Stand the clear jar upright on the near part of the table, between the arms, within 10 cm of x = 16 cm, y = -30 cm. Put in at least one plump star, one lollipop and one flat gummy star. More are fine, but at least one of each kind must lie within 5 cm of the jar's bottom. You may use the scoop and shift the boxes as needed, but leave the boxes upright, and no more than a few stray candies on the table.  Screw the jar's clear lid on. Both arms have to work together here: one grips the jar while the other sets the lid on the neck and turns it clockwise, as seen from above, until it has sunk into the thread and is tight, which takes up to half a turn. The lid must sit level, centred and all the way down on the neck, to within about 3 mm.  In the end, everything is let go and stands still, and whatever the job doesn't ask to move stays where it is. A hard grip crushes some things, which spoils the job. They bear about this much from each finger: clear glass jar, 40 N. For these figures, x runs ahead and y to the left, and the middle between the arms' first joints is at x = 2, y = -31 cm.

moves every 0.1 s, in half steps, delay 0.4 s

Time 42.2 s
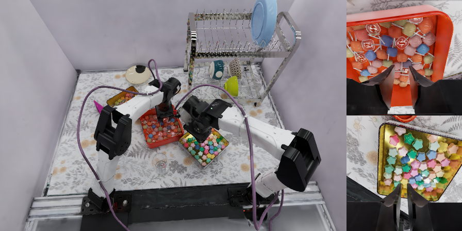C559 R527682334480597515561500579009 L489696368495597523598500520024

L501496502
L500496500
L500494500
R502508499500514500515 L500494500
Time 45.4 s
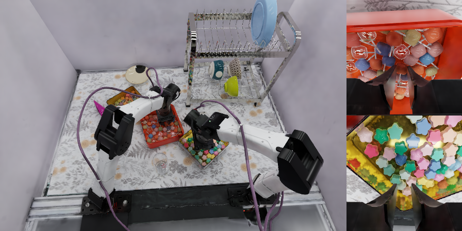C559 R530694330496597524599501514024 L489704368495597524596498528018

L495464496
L495438496
L495420496
L496406498
L498414497
L496422493
L496426493
L497426495
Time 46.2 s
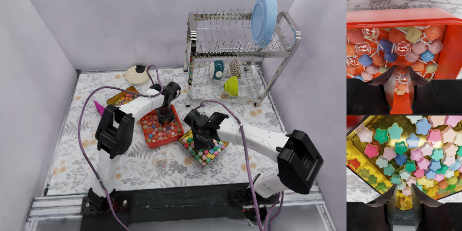C559 R530694330496597524599501514024 L489701368493597522596500528018

L498430497
L497436495
L498436497
L501434497
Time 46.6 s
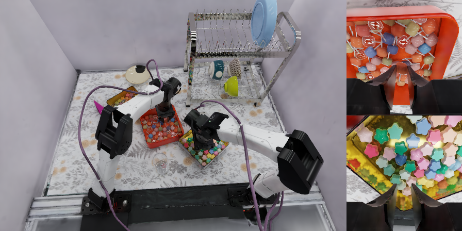C559 R530694330496597524599501514024 L489695368493597521596501528018

L501436497505500497490
L498446497
L498452497
L501454497
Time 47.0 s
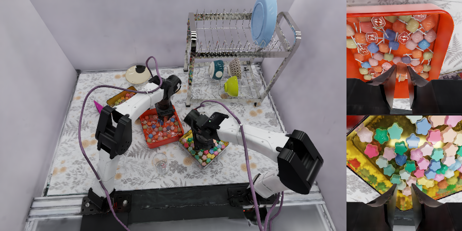C559 R530694330496597524599501514024 L489692367492598521596502528018

L502454499505502497490
L502458499505502497490
L502460499505502497490
L500462500505502497490
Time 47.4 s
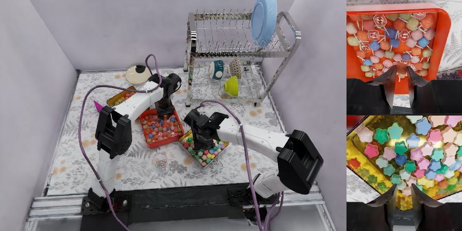C559 R530694330496597524599501514024 L489690367492598520596502528018

L502468499
L499474498
L501478497
L500482500
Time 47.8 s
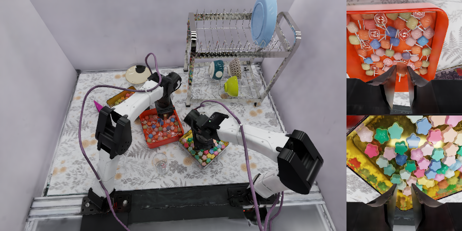C559 R530694329496597524599501514024 L489688367492598521596502528018

L503488501
hold
L501506502
L501506502
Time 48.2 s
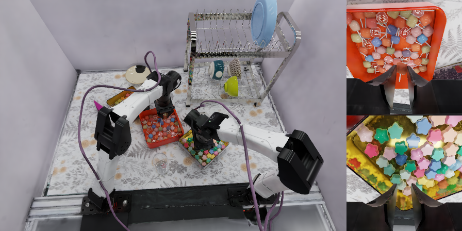C559 R530694329496597524599501514024 L489685367493597522596501528018

L500506500
L500506500
L501506502
L500506500
L500506500
L500506500
L501506502
R501506502500494500500 L499492478500506500490
R504512502500490500500 L497478455500510500490
R503522501500490500500 L496464429503516501490
R501532502500492500500 L496448417506520499490
R501538502 L495442415508520498490
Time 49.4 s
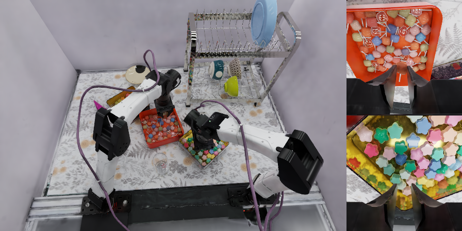C559 R530694329496597523599501514024 L489683367494597523596500528018

R498542504 L495448420508520498490
R497542506 L493460419506520499490
R497544506 L491470415503520501490
R499542505 L491476411503522501490
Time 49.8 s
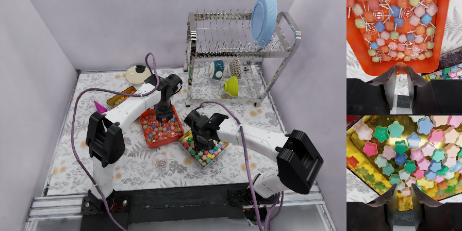C559 R530695329495597523598501517024 L489679357494597523598501520018

R499542505 L490478409503522501490
R499542505 L486484407504522502490
R497534506 L488494406504520502490
R497524506 L486504407502520503490
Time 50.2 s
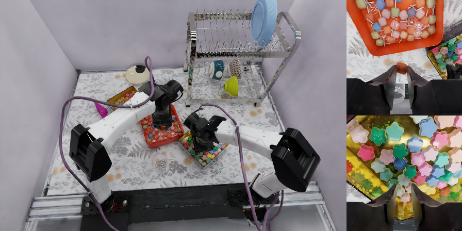C559 R530700329496597522598500518024 L489671344499596527600499509018

R499516505 L488512410502520503490
R499514503 L488518419501516502490
R501514502 L491522427503514501490
R503514501 L495518455502506499490
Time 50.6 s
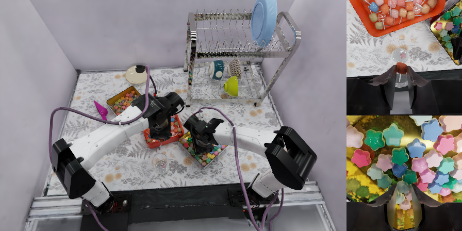C559 R530704329496597522598500518024 L488668329503596529600499495018

R503512501 L498514480
R501508502500500500485 L502510499501494497490
R501504502500500500485 L500512504502492499490
R498504501501502502489 L499512503502492499490
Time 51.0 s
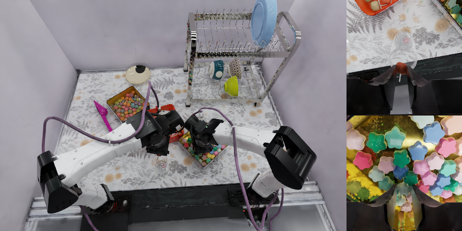C559 R530704329495597523598501518024 L486669315505596529598501482018

R498504501501502502490 L499512503500492500490
R498504501501502502490 L499510503500492500490
R498504501501502502490 L501504502
L501504502
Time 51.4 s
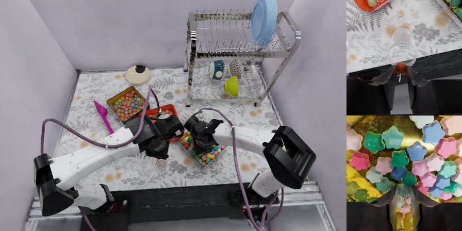C559 R530705329495597523598500519020 L486669314506595530598500480018

hold
R498476501
R498448501
R500424500
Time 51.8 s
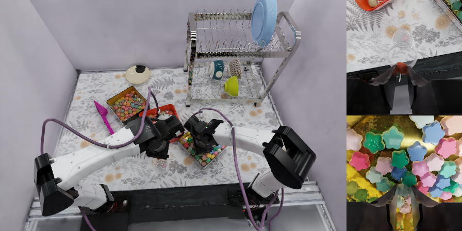C559 R530705329495597523598500519020 L486670314505595531599500484018

R498404501
R498398501
R505414497
R511430491
